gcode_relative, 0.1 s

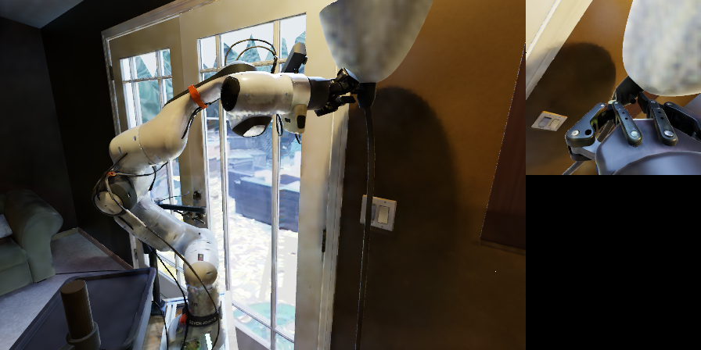R 412 -159 848, 97 26 2, 18 -72 67, 32. Camera 30 -791 813, 21 95 -25, 98 -22 0

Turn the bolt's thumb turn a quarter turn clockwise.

G91 G1 X-5.8 Y-1.0 Z-0.3 A0.0 B0.0 C0.0 S31.5
